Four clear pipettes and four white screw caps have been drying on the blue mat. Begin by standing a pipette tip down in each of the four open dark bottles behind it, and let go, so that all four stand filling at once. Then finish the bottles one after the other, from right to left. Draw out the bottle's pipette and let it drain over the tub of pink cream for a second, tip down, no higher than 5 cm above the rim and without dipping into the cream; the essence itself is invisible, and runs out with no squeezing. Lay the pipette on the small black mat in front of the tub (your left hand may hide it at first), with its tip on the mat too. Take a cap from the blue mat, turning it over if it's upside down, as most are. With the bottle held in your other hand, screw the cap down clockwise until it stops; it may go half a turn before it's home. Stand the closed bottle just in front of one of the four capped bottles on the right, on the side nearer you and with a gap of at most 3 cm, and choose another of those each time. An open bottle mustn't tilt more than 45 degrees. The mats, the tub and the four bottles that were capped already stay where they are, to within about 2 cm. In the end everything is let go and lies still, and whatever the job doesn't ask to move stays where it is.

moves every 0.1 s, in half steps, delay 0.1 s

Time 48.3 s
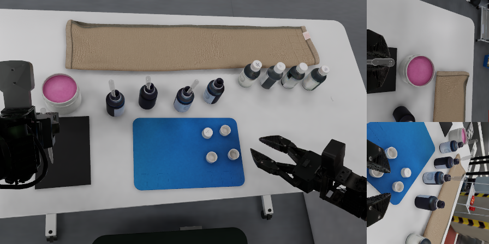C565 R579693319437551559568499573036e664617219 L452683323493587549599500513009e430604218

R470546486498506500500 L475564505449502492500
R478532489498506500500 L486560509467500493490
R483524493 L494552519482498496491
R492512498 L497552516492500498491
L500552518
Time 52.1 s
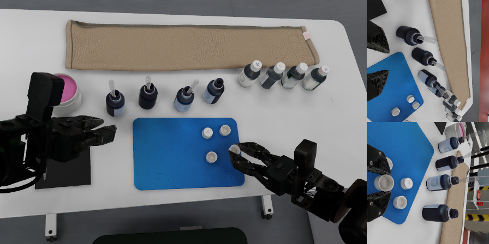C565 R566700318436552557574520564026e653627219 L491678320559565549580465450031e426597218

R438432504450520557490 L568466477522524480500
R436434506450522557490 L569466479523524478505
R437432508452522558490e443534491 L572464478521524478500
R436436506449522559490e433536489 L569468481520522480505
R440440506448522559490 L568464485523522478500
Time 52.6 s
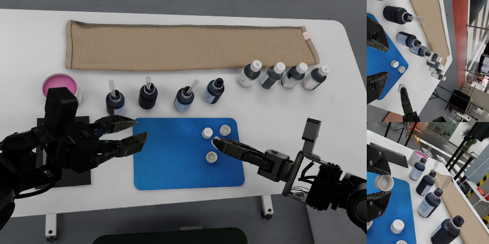C565 R549683318421539548555579527026e644633218 L509667315580541544558466426037e428601215

R438442504448522559490 L558474493516516483500
R440442506448522557490 L549484501511512488500
R438446502450520555490 L540488504510508492500
R441450499450520555490 L533492507507506493500
R458466498464514540490e473504484 L524498505503504496500
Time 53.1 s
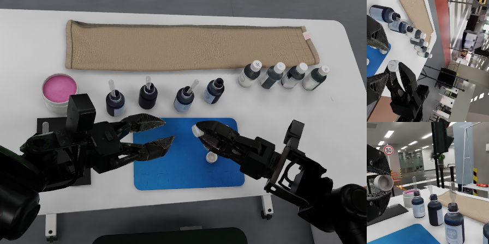C565 R534667319416518550507597477026e627640215 L522662313589526537544469415039e433610216

R472480497477510524490e503498495 L515500507
R487494493490502508490 L505502505
R491496492
hold
hold
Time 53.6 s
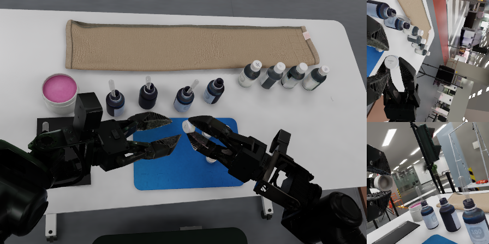C565 R529663319416512553490592463026e624640213 L525661314590524536543470415039e435612217

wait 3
L506500501
L510502502
L519502506
L527502509
L530502512
L528504512
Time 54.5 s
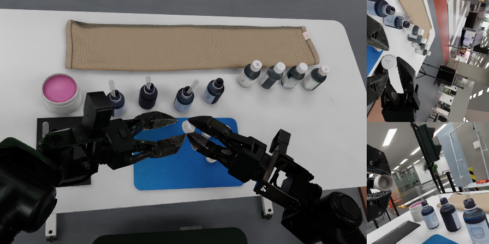C565 R529663319416512553490592463026e624640213 L529663315590525536543470415039e437615218

L518502510
L511502506
L505500503
L502500500
L500500500500500500478
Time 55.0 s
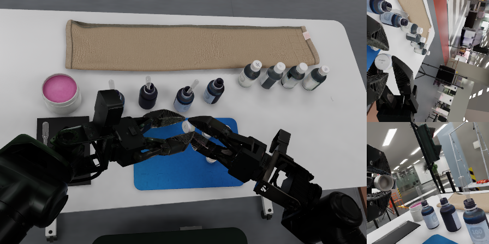C565 R529663319416512553490592463026e624640213 L532663317590524536543470415039e439617220

L500498500500500500478
L500498500502500500483
L500500500502500500491
L500500500500500500491
L500500500500500500491
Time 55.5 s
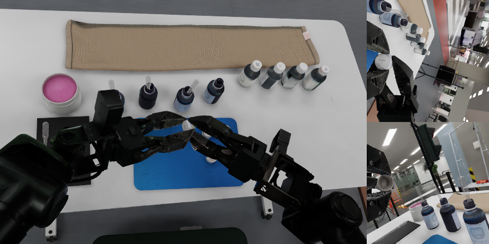C565 R529663319416512553490592463026e624640213 L532663317590524536543470415026e439617220

hold
R500502500500500500519
R500502498500500500519
R511500494500500500515
R521500488500500500506e543488498
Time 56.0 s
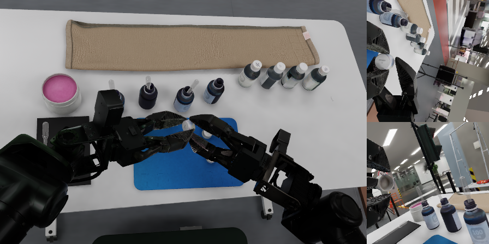C565 R529663318416512553490592463040e626640213 L532663317590524536543470415026e439617220

R542504486505500493500e560482496 L493498496
R553512480511498484500 L483496493
R555528509525498466500 L473494493488488498490
R548544534538496451500 L466496495477478493490
R546542556546496444507 L478504498461464492490
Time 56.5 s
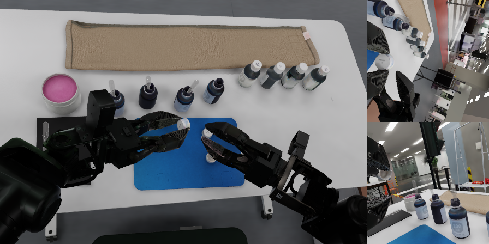C565 R539668317418520554508597476044e636636213 L529662317588524541547464419026e437615218

R540542563549494440507 L489512506447450489490
R537542562549492440508 L499508504443448487490
R537546562549494440505 L499508506443444487490
R537548562549494438506 L504504509446444485490
R533550558549494440500 L507504507444446485490
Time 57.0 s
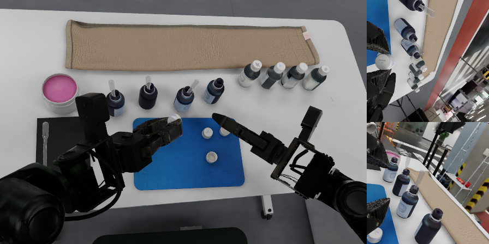C565 R550681333432537563560578519053e641635223 L525665320564543563569431477026e437615211

R535548560549494440506 L506502513444444485490
R535554558547492440500 L506496520446442483490e577576503
R533550558544494441506 L508494520447442481490
R532548555541494445500 L510492522447442481490
R519534538530496463500 L512492521449446482490
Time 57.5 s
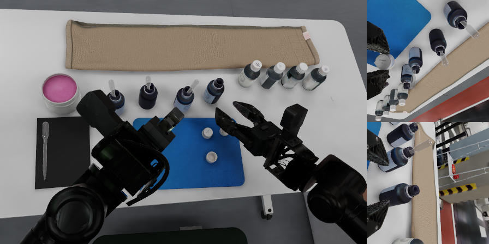C565 R560694348450539577587519546060e639635231 L523669323536573559552432552026e454630212

R513522525519498477500e479506514 L516492522453448482490
R504510511508498489500 L510494520468462487490
R501504504 L513490517482478490490
R501498504 L502496509490490498490e504498529
L505496507e491494516
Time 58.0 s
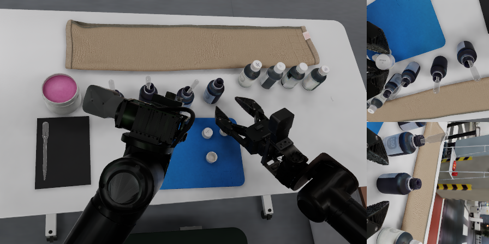C565 R563698352454537581587500549062e636636234 L524669325526587543521452585026e473640223

hold
hold
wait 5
R496504507
R493506515
R482512531
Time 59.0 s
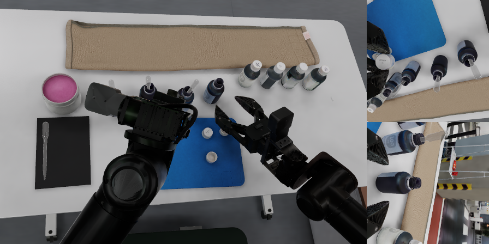C565 R562698353454537581587500549062e635637236 L525669326526587543521452585026e472639225

R473518542 Le474488509
R473518546 Le467486512
R475516546
R481510533
R486504522
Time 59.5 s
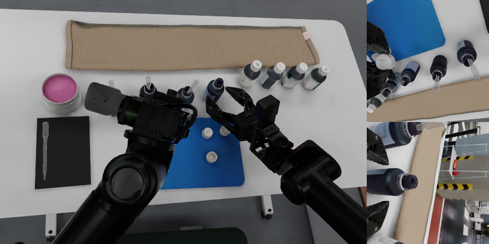C565 R557703363454537581587500549062e626638243 L524669326525587543521452585026e468638227

R492502509 Le469484512
R495500503 Le462480515
R498500500500500500468 L496500501
R498500498500500500468
R498500498500500500476e509496508
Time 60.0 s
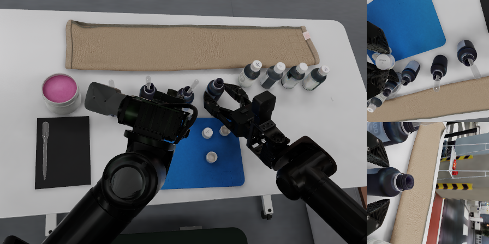C565 R556703365454537581587500549051e624638246 L524669326526587543521452585026e465636229

R498500498500500500483e509496508 Le480488508
R500490498502498498483 L512502500498496498490e491492515
R502480498502500498483 L524502505498494498490
R497466483509498494490 L562506506497490493490
R492458468519494487490 L590508508496486491490
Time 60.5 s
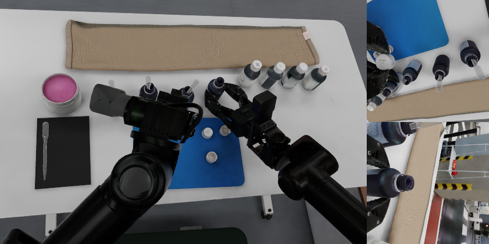C565 R556700364455536582587498549047e626637245 L528669327525587543517452586026e467636231

R486470438529486479490 L605516507494486489490e575514541
R483482421536484474490 L598520511494486491490e566504546
R483494413534484472490 L566528517497492495490
R482496415534484474490 L545532519
R487496440524488482490 L516532511
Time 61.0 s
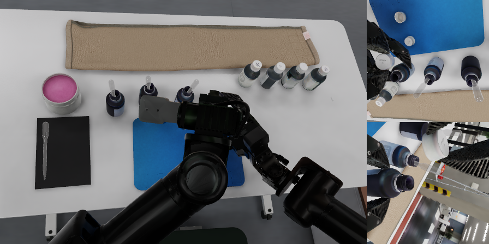C565 R552692350451521585577463553047e634637238 L548674331526586544505454589026e483639239

R494502458514492491490 L509522506e487488526
R498498481507496497490 L501512504e481488525
R500504490 L493504505
R503504496 L496504501
R501502496 L496504499
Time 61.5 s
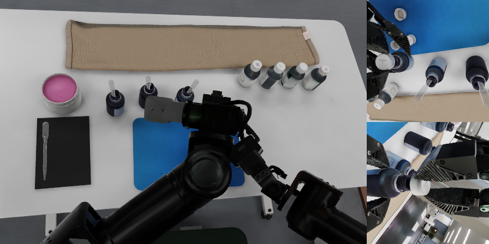C565 R551692343448516584571453553047e636636236 L550677332527586543505454589026e482638242

R501500496 L496504499
R501500496 L496504499
L496504499
hold
hold
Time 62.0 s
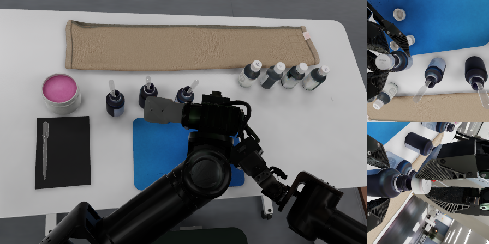C565 R551692342448517584571453553047e636636236 L550677332526586543504454589026e482638242

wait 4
L502502502
L503504505
L507510505
L511514508e494490519
L511516506503512507490e478484526
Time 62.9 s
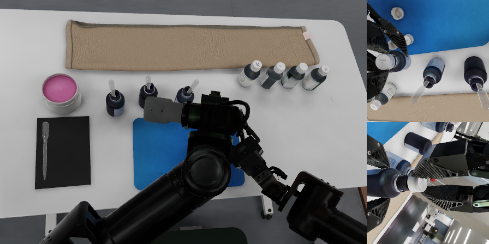C565 R551692342448516584571453553047e636636236 L551679333526586543504455589026e481637243

L502512511507524514490
L501508506515552525490
L499504504523576537490
R496500499 L495502503528588544490
R494498499 L495500503529590547490
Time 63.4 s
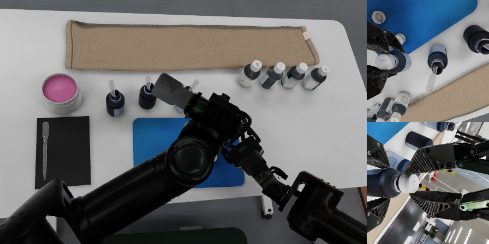C565 R552692343449517584571453552047e637636236 L552682334527586543551450570026e471629251

R494496499 L495498503527590548490
R496496499 L497498504529592549490
L499496506529594547490
L499496504528594546490
L501494504528592546490e513442556
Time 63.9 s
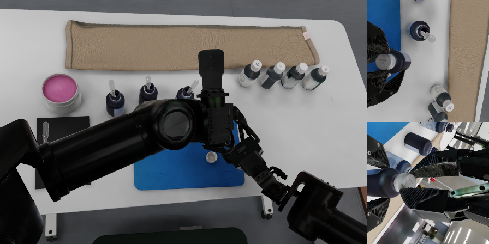C565 R551692342448516584571453553047e636636236 L551683334526587543597476491026e462612265

L503494505528592546490e524446552
L504494503528592544490
L504494503528592546490
L502494500529592547490
L504496501529594547490
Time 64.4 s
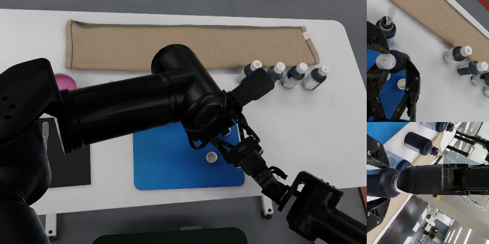C565 R551692343449516584571453552048e636636236 L551683334526587542555522420027e467596278

R496502497 L501498496529594549490
R496502497 L501498496529594549490e528416532
L499498496529594549490e531414527
L499498496529594549490
L496498497528590546490
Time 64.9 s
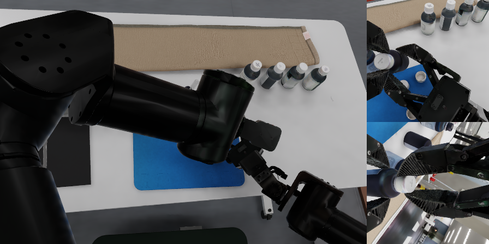C565 R551692343448516584571453553048e636636236 L552683334526587543464550421027e473576286

L496498501526586544490
L495498503520562533490e526458505
L495498505514540521490e506486501
R502504498 L497498504506518509516
R502504498 L497498504502504502516
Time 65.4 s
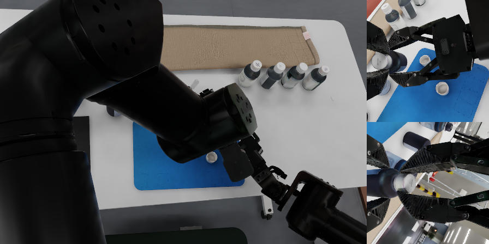C565 R551691343448516584571453553048e636636236 L552683334526587542417542464028e481563289

R506502501 L500490502502500500512e480508496
R505500503 L497486493502500500505e473508495
R505500503 L496476481
R504500503 L494466476
L497466485
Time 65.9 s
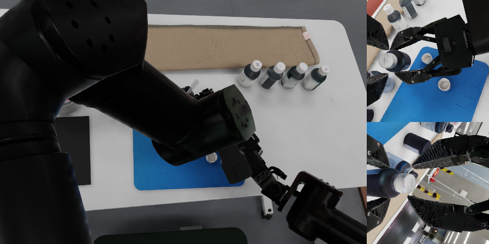C565 R551692342448516584571454553048e636636236 L550679332525587543416541465041e477562288

L498474491e475494491
L499486494e481502494
L503496496
L505500497
L505500497
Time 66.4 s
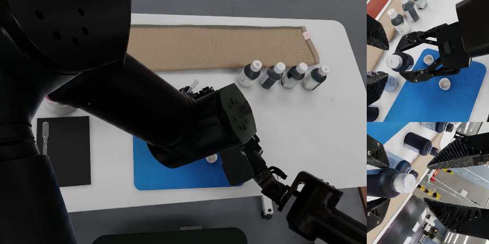C565 R551692342448516584571453553048e637636236 L549675331525587543416542466041e473560286

L503502496
L503502496
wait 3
R517498505500506502490 L500500502497496493500
R535498509497512504490 L497500504494492487500
R574496519494522511490 L490502508492484480500
R603494527491530516490 L488502510491480476500
R624496531489536516490 L486504511490474467500
R626494531488538518490 L485504513487470461500
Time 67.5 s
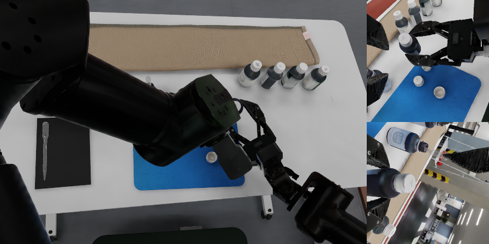C565 R569691348464517592584463540048e639635232 L548675332535584542429553454041e464565283

R626494531490538518490 L481508513483468460500
R626494531491538516490e505500473 L478506516484466458500
R626504531491538516490e496504477 L478506516484466456500e440560451
R624512531490538520490 L478508516484466458500
R624524531488538518490 L478508516484464458496
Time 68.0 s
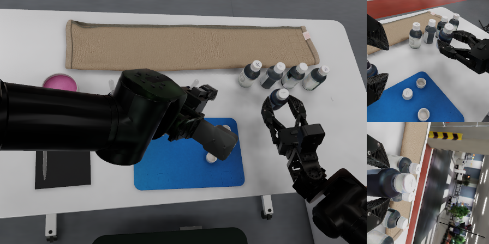C565 R602691357494523597598481510048e641635228 L545675336553572544469565431041e449578273

R626526535491538516490 L481506515486466456500
R623526537490538518490 L477508514484466456495
R623524537490538518490 L475512513484466458500
R602520532493530513490 L476510516486466458500
R580522528496524511490 L477510512484468458500
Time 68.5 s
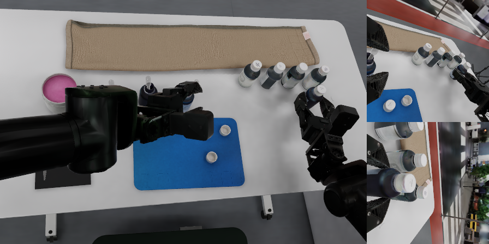C565 R634699364522535591597497478048e638636231 L541675340564554554518558420036e442589263

R541520518496514507490e476508520 L477512512484468458500
R514512511e480506510 L477512514484466458500e497552463
R497508504 L479512512483468460500e501552465
R498504502 L478512510485468460500
L482510509488474467500
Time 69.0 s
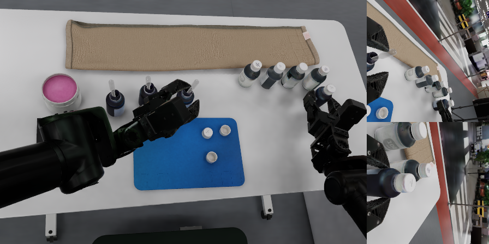C565 R642703367529538588595500469048e634637235 L537675344564537567559531426036e441601255

R498502502 L489512504489480471500
R498502500500498500514 L493506507492484478500
R498500500500498500513 L493508503493488484500
R498500500500500500511 L498502502498494491500
R498500500500500500505
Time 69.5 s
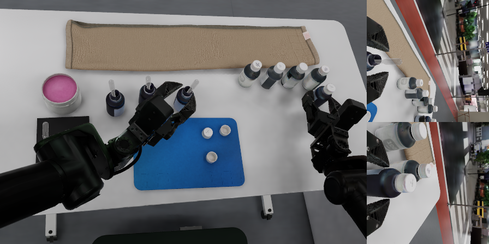C565 R642703367528537588595500469057e634637235 L534677345560529574575512435036e443607252

hold
hold
hold
R497496495 L505500505
R498494491 L508504510
R499492484 L516508522498500500500
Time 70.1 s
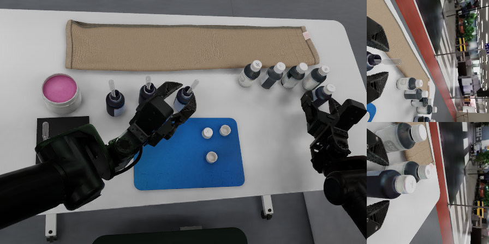C565 R641703367528537588595501470060e635637234 L534677346560529574575511435036e444608252

R498490479 L523512529
R495486473 L526510532
R494482468 L524508531500500498500
R495482464 L516506524
R493482464 L509504514
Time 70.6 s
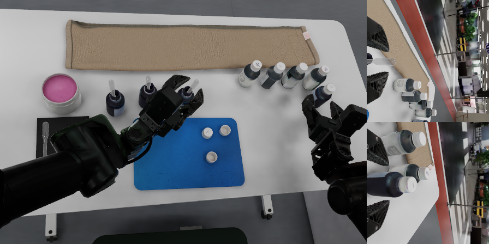C565 R639699361528537588595501470060e638636228 L540679353560529574575510435036e450611256

R494484468 L503504505498500500493
R495486475 L502502500498500500493
R500490482 L500500500500500500472
R501494486 L500500500500500500475
R504498491 L502486500500500500483
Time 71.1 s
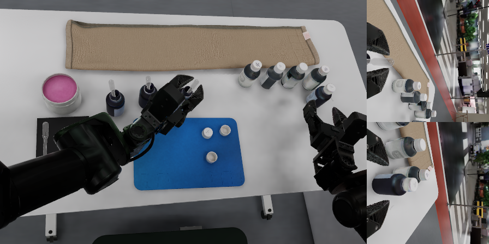C565 R637695355528537589595501470060e641635222 L540680354560529574575510435017e451611257

R503500496 L504474501
R504500499 L503440505
R504498501 L501416504
R504498501 L505394507
R504498501 L507390507
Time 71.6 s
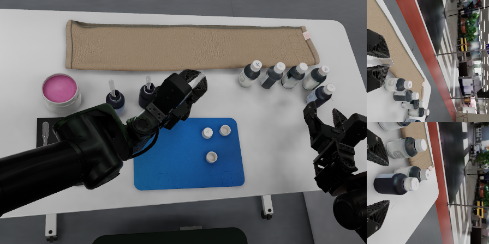C565 R637695354528537588595501470060e641635221 L542669353560530574575509435010e446605257

L496390507502498498490e464462485
L485394505504496499490e465466479
L449408502502484498491
L420418501502476498491
L396434500503472496491
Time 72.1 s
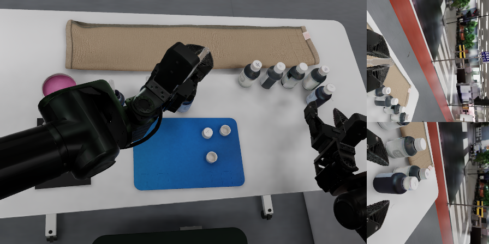C565 R638695354528537588595500470060e641635221 L535644354554529579581509441010e437595252

L386448498503470496491
L376476498501466496491
L374498495501466494491e474494438
L371516493501466494491e479500441
L369522492499464496491
